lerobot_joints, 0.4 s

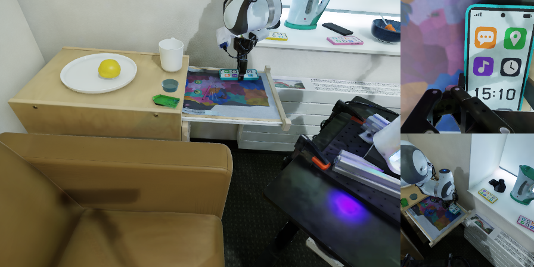R joints 7 49 -15 -109 17 153 116, 577 -100 -24, -6 -4 -100, 69 -73 -1, 73. Camera 99 624 490, 47 -51 -72, -69 -72 6
{"j1.pos": 7.1, "j2.pos": 48.7, "j3.pos": -15.3, "j4.pos": -109.2, "j5.pos": 17.1, "j6.pos": 153.0, "j7.pos": 116.0, "grip.pos": 82}

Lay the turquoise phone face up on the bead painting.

{"j1.pos": 6.0, "j2.pos": 48.8, "j3.pos": -14.0, "j4.pos": -109.3, "j5.pos": 18.8, "j6.pos": 154.2, "j7.pos": 115.1, "grip.pos": 37}
